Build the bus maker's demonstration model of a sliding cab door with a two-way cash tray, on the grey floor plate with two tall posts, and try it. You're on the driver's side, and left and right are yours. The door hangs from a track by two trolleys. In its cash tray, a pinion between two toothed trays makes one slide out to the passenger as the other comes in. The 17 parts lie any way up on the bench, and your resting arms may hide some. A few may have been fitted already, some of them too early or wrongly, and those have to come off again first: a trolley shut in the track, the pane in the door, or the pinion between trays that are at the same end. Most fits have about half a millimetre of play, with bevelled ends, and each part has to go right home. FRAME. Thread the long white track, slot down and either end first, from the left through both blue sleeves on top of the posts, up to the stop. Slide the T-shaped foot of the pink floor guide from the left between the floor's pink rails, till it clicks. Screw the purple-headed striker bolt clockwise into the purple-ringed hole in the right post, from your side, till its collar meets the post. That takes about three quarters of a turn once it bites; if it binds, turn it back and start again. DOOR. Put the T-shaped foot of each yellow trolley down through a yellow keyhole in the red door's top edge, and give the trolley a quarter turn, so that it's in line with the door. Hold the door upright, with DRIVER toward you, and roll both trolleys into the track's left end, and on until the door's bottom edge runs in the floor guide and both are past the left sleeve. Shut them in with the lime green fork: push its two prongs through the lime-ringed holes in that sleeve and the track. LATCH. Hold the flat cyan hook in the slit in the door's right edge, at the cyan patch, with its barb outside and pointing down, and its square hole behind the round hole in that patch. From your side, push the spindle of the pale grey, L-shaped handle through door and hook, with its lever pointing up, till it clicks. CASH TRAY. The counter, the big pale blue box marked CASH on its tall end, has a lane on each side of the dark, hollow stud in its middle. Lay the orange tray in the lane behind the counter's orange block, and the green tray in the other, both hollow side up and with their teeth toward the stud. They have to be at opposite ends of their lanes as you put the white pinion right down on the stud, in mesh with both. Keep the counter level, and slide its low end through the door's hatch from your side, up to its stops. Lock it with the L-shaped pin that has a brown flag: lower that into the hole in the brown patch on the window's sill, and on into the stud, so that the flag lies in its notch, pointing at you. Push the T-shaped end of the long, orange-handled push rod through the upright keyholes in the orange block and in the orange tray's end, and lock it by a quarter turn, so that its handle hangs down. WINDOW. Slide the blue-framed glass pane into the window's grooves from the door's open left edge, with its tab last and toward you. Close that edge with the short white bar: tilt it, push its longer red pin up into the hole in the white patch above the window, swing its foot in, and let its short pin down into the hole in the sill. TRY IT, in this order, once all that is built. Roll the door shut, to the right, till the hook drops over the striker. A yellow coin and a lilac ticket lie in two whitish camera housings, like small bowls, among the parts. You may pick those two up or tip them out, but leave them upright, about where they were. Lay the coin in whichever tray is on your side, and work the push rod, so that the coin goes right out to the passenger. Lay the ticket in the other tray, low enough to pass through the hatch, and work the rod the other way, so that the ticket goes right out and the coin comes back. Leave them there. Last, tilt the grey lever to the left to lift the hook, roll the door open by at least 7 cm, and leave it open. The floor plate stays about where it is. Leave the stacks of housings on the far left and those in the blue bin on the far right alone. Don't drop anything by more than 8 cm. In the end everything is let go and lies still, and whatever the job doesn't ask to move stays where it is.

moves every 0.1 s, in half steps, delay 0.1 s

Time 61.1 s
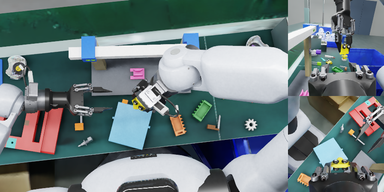C580 R496753287466593486430485570045e595634280 L474754292596529505510485402054e370720204

L419522535493484540500
L427526519496484534500
L430538503492482532500
L430542495492482532500e511528455
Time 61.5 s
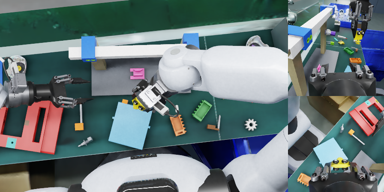C580 R496753287466593486430485570045e595634280 L456759299581556515528486405056e367705202

L426544493494478526500
L422546495496474526500
L414552492494468528500
L411556488494466528500
